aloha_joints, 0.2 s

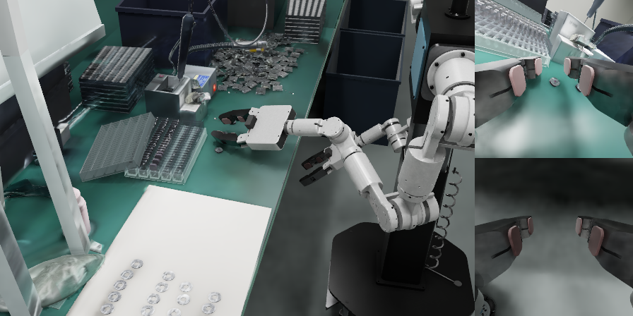R joints 77 -105 105 58 -59 8 -144, 410 -438 -418, 74 0 -67, 0 -100 0, 101. L joints -93 -100 151 -94 52 51 -79, 698 -31 46, 88 -35 -33, -21 -89 40, 59. Torso joints 189. Base. Camera 306 1677 1165, 15 -80 -58, -98 -19 0
[-1.620, -1.748, 2.643, -1.638, 0.916, 0.889, -1.379, 0.58, 1.351, -1.828, 1.837, 1.004, -1.030, 0.132, -2.509, 1.00, 0.189, 0.000, 0.000, 0.000]

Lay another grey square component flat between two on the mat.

[-1.664, -1.756, 2.672, -1.665, 0.859, 0.978, -1.296, 0.62, 1.351, -1.828, 1.837, 1.004, -1.030, 0.132, -2.509, 1.00, 0.189, 0.000, 0.000, -0.001]
